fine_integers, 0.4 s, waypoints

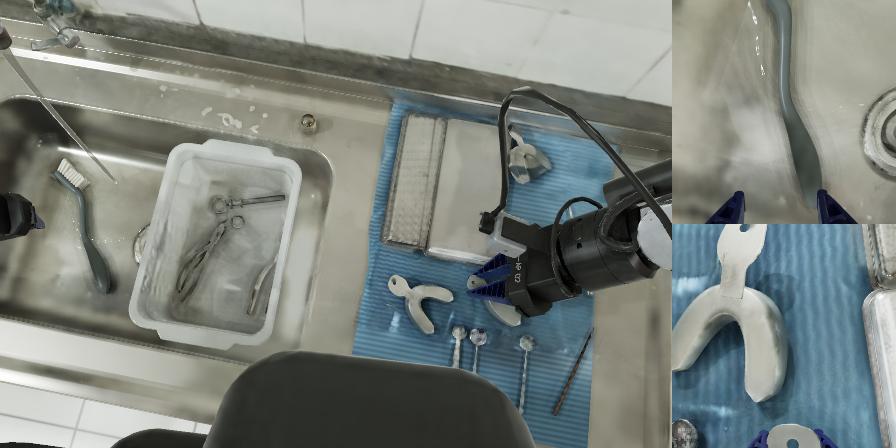R 294 -180 165, -14 64 -76, 96 -12 -27, 21. L 309 454 163, 27 -2 -96, 30 -95 11, 33. Camera 135 -4 935, 28 3 -96, 11 -99 0
29355,-18011,16536,-19276,-15501,-4147,2062,30899,45439,16316,30072,4829,4150,3316

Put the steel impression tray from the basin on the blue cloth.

29289,-18039,15885,-19317,-15436,-4125,3580,30912,45419,16331,30071,4829,4140,3362
